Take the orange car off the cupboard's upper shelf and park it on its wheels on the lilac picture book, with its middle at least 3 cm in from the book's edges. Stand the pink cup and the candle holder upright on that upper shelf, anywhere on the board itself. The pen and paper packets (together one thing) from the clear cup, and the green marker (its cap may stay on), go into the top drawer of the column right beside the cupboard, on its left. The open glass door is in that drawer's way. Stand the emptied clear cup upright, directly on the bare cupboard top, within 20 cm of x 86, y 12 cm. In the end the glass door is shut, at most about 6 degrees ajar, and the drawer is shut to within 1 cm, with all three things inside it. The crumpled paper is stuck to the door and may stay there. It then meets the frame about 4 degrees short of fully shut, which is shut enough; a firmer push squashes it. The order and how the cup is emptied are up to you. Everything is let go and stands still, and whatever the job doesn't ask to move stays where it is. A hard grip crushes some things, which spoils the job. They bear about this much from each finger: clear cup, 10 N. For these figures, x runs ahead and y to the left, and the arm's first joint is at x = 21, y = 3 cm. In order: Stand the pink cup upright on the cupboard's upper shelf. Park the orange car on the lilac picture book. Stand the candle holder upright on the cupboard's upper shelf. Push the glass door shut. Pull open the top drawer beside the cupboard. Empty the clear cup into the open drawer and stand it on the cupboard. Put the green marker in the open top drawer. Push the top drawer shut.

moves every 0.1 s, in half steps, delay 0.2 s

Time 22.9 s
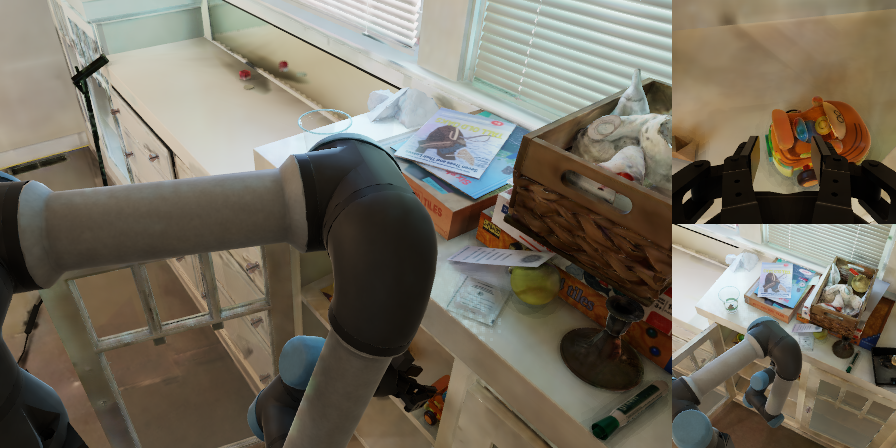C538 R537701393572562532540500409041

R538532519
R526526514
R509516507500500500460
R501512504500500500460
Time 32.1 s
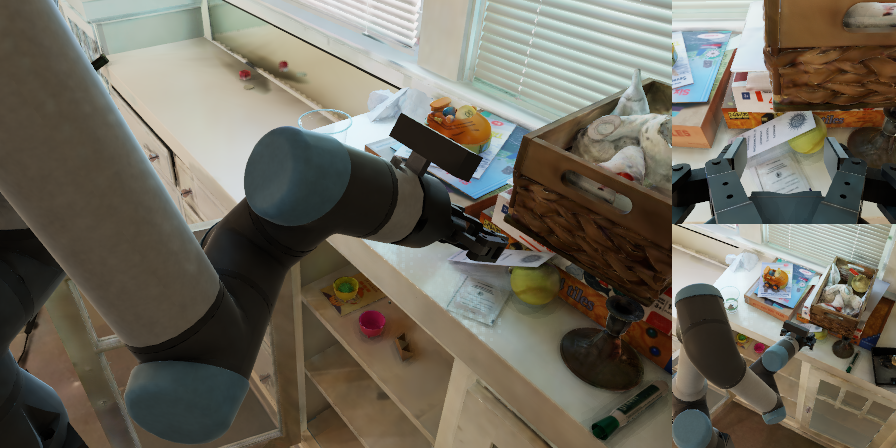C538 R538593364570553547555500417059

R579522393508498487500
R567520406508498489500
R547514436505500493500
R532510454503500494500
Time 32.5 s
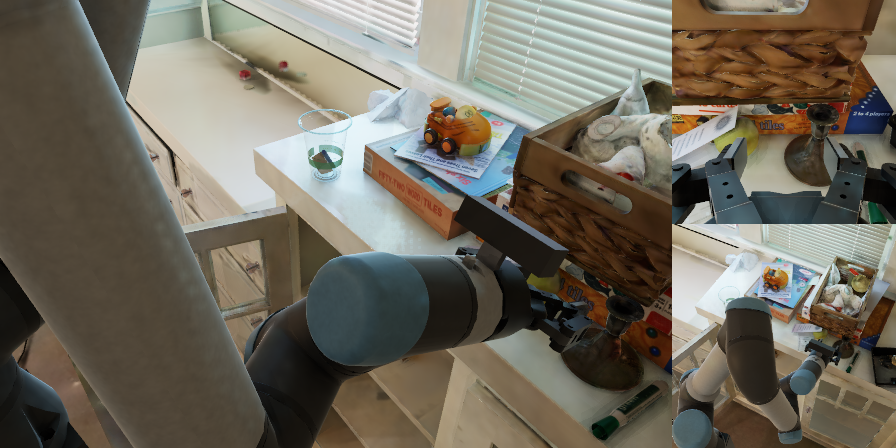C538 R553598344574544551556500417059

R515504480
R508500489
hold
hold
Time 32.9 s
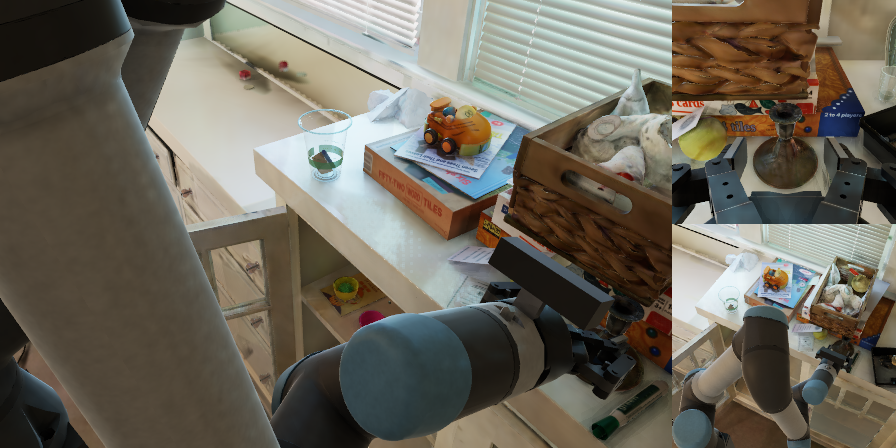C538 R559599337575541552557500418059

R515506510500500502500
R532514520497500506500
R554526537495500507500
R567534545493500509500
R568538549495500507500
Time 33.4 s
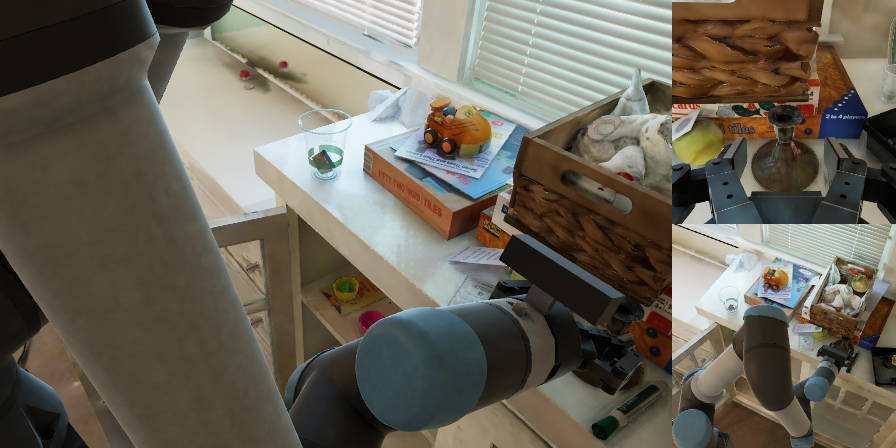C538 R562601339574543551557500418059

R564538547
R546530534
R533522525
R515510512500500500460
